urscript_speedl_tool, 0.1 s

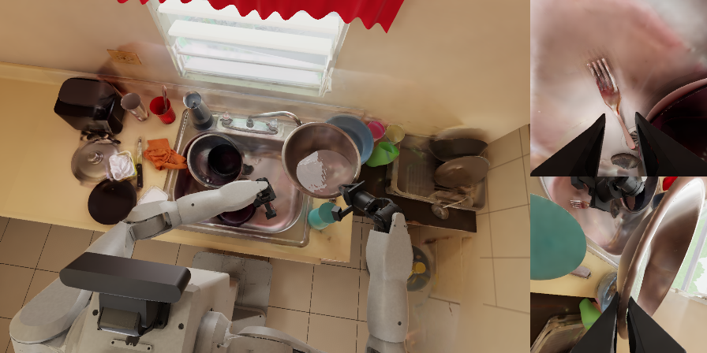R 263 935 235, -42 70 58, -35 -72 60, 9. L -11 1266 261, 0 100 -1, -92 -1 -39, 42. Camera 1304, 0 96 28, 100 0 0

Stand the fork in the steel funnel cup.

speedl(in_tool([0.000, 0.000, 0.000, 0.00, 0.00, 0.00]), a=5) # right
rq_move(255) # right
speedl(in_tool([0.087, -0.029, 0.009, 0.00, 0.05, -0.72]), a=5) # left
rq_move(133) # left
